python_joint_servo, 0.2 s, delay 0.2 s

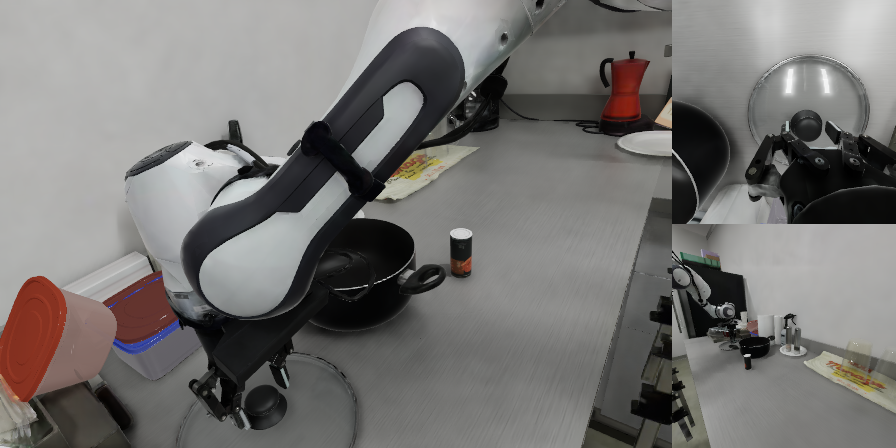R joints 33 61 2 -70 -4 126 38, 602 413 50, -6 -5 -100, 1 100 -5, 66. Camera 251 606 483, 60 -66 -45, -78 -62 -13
arm.servo_j([0.578, 1.072, 0.032, -1.216, -0.077, 2.192, 0.661])
arm.gripper.move(0.066)

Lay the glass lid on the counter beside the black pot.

arm.servo_j([0.573, 0.962, 0.037, -1.299, -0.073, 2.188, 0.658])
arm.gripper.move(0.088)
